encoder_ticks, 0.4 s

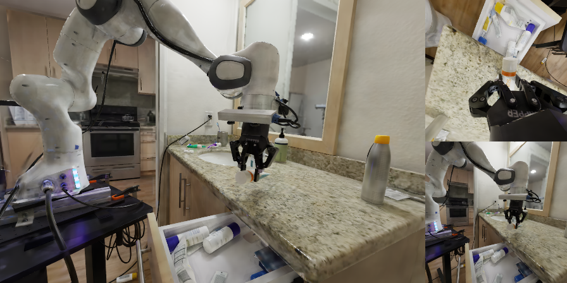R joints -63 29 -4 -99 1 126 -68, 610 249 68, -2 -5 -100, -100 2 2, 38. Camera 812 -218 229, -58 81 -14, 81 59 4
1327,2381,1999,926,2054,3479,1271,38

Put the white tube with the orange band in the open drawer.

1341,2377,1991,930,2043,3460,1298,0
